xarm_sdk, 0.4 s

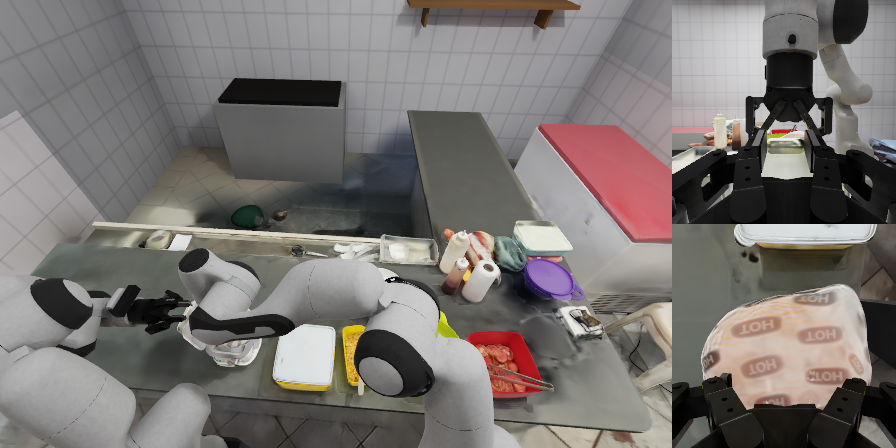R 322 277 214, 2 2 -100, -100 -2 -2, 71. L 329 410 262, -1 -98 18, -100 1 0, 34. Camera -60 -70 1072, 69 5 -72, 7 -100 0
right.set_servo_cartesian([322.4, 277.1, 214.3, -178.9, 0.9, -88.9])
right.set_gripper_position(712)
left.set_servo_cartesian([329.1, 410.3, 262.4, -1.1, -79.8, 90.4])
left.set_gripper_position(337)

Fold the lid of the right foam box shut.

right.set_servo_cartesian([329.2, 302.4, 145.3, -180.4, 0.1, -90.4])
left.set_servo_cartesian([329.0, 410.6, 262.3, -0.9, -79.9, 90.3])
left.set_gripper_position(332)
